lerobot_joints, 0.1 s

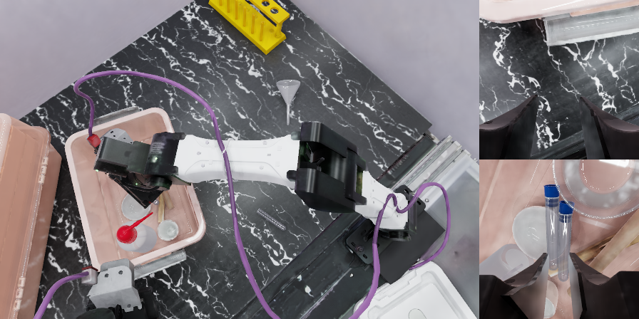R joints 40 133 111 -39 -2 31, 396 64 55, 34 34 -88, 22 -94 -27, 21. L joints -30 57 45 -44 0 -1, 206 188 133, 49 -27 -83, -49 -87 0, 45. Camera 152 6 776, 23 -20 -95, -66 -76 1
{"right_j1.pos": 40.1, "right_j2.pos": 132.7, "right_j3.pos": 111.1, "right_j4.pos": -39.4, "right_j5.pos": -2.4, "right_j6.pos": 31.1, "right_grip.pos": 23, "left_j1.pos": -29.5, "left_j2.pos": 57.0, "left_j3.pos": 45.2, "left_j4.pos": -44.1, "left_j5.pos": -0.1, "left_j6.pos": -0.5, "left_grip.pos": 50}

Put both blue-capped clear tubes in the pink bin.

{"right_j1.pos": 41.0, "right_j2.pos": 132.8, "right_j3.pos": 110.8, "right_j4.pos": -37.6, "right_j5.pos": -2.1, "right_j6.pos": 31.9, "right_grip.pos": 8, "left_j1.pos": -29.5, "left_j2.pos": 57.0, "left_j3.pos": 45.2, "left_j4.pos": -44.1, "left_j5.pos": -0.1, "left_j6.pos": -0.5, "left_grip.pos": 50}
